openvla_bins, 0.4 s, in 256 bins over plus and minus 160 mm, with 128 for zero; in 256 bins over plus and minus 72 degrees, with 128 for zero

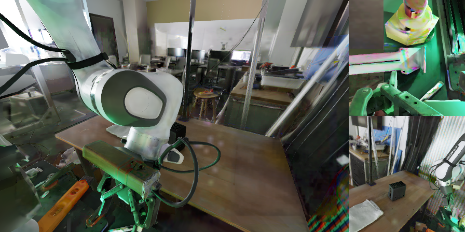R -126 240 301, -34 94 -4, -87 -30 39, 88. Camera 435, 3 -89 -45

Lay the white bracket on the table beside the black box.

126 129 126 127 129 127 255
